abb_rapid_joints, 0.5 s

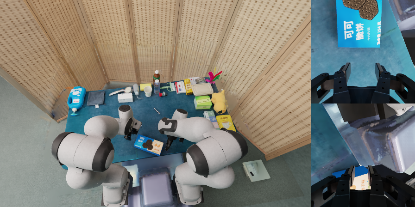R joints 12 -13 7 -168 32 131 60, 207 -113 100, -41 25 -88, -82 32 47, 25. L joints -12 -10 -5 -165 -7 146 54, 300 154 101, -16 0 -99, -92 35 14, 45. Camera -152 -15 1259, 54 -2 -84, -3 -100 0
T_ROB_R: MoveAbsJ [12.2,-12.9,7.1,-168.2,31.5,131.5,60.1], vmax, fine, tool0;
T_ROB_R: g_MoveTo 25.4;
T_ROB_L: MoveAbsJ [-11.8,-10.1,-5.4,-164.6,-6.7,145.7,54.5], vmax, fine, tool0;
T_ROB_L: g_MoveTo 45.2;

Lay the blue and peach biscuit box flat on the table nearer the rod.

T_ROB_R: MoveAbsJ [13.1,-9.9,7.3,-167.2,33.3,132.6,59.6], vmax, fine, tool0;
T_ROB_R: g_MoveTo 25.6;
T_ROB_L: MoveAbsJ [-12.2,-7.5,-5.4,-163.3,-8.7,146.2,56.3], vmax, fine, tool0;
T_ROB_L: g_MoveTo 45.3;
